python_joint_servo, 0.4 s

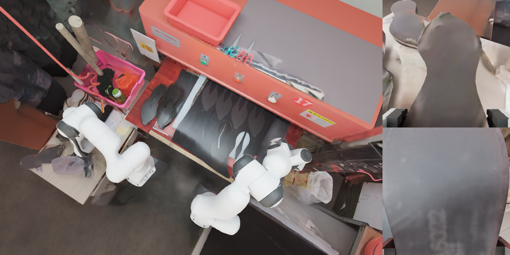R joints 2 31 -30 -123 25 147 3, 486 -538 278, -3 -1 -100, -8 -100 1, 75. L joints 73 61 20 -122 -5 207 10, -80 831 121, -25 47 -84, 88 48 0, 78. Camera 125 -51 1540, 20 11 -97, 50 -87 0
right.servo_j([0.031, 0.536, -0.525, -2.150, 0.441, 2.563, 0.059])
right.gripper.move(0.075)
left.servo_j([1.273, 1.060, 0.350, -2.134, -0.091, 3.621, 0.181])
left.gripper.move(0.078)

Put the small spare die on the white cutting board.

right.servo_j([0.035, 0.473, -0.528, -2.185, 0.430, 2.559, 0.060])
right.gripper.move(0.034)
left.servo_j([1.266, 0.926, 0.383, -2.226, -0.067, 3.606, 0.222])
left.gripper.move(0.037)
